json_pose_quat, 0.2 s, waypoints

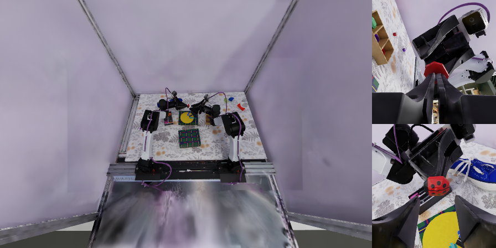R 449 -23 170, 41 89 19, 88 -33 -33, 46. L 470 28 167, 16 -98 14, -17 11 98, 3. Camera -169 10 958, 50 2 -86, 0 -100 -2
{"right": {"position": [0.449, -0.023, 0.170], "rotation": [0.521, -0.587, -0.248, -0.568], "gripper": 0.046}, "left": {"position": [0.470, 0.028, 0.167], "rotation": [0.744, 0.657, 0.003, 0.119], "gripper": 0.003}}

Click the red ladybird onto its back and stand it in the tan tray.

{"right": {"position": [0.449, -0.022, 0.172], "rotation": [0.518, -0.585, -0.249, -0.572]}, "left": {"position": [0.471, 0.028, 0.167], "rotation": [0.744, 0.658, 0.007, 0.117], "gripper": 0.000}}
